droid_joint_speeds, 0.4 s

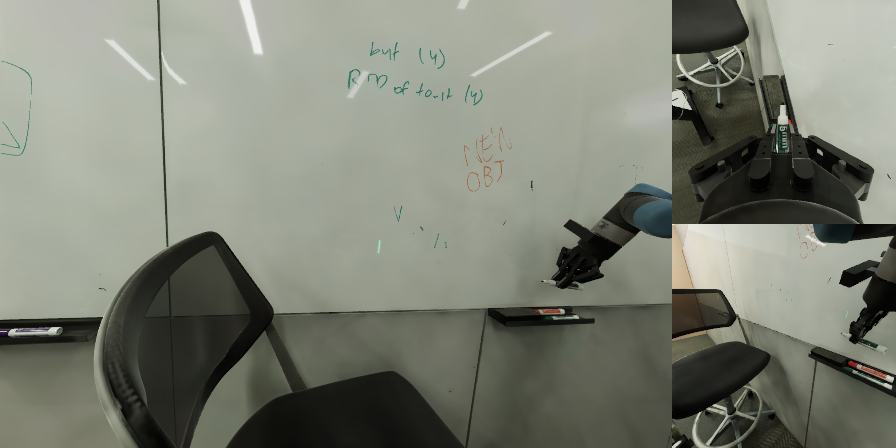R joints -230 -67 93 -122 -63 -117, 601 -328 151, 40 22 -89, 87 -40 29, 17. Camera 133 553 399, 92 -35 -16, -35 -94 6

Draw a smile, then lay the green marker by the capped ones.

[0.01, 0.28, -0.09, -0.17, 0.01, -0.13, 1.00]
